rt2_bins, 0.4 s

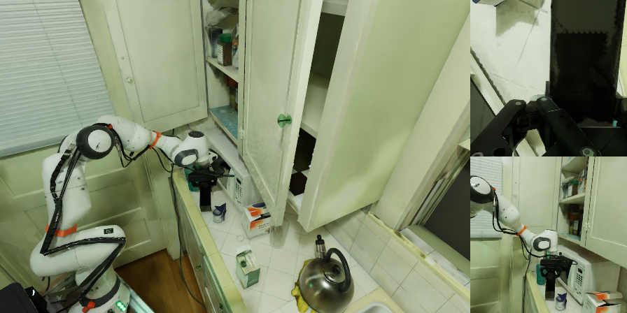R 600 58 77, 4 -5 -100, -66 75 -6, 54. Camera -77 -654 1006, 64 49 -59, 61 -79 1

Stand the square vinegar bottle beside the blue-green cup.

0 131 127 145 167 91 113 214
